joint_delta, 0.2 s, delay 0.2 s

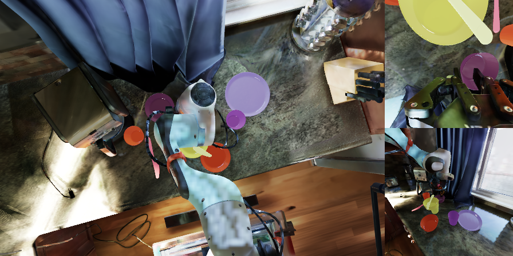R joints -4 13 3 -113 14 127 0, 605 31 138, 3 20 -98, 17 96 20, 32. Camera 461 27 1300, 7 -2 -100, -24 -97 0

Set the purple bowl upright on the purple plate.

R494591510553539543473499
